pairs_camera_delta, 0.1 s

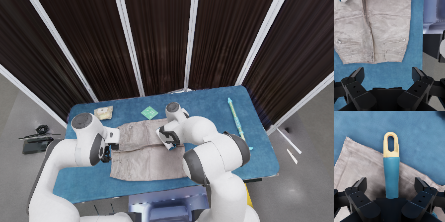R 65 128 1235, 11 45 89, 55 72 -43, 85. L -280 191 899, 2 49 87, 5 87 -49, 85. Camera 1181, -2 -50 -87

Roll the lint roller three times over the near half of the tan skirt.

R: position x=+0 y=-18 z=-38 rotation rx=-1.8 ry=-2.5 rz=+1.5 grip=-1
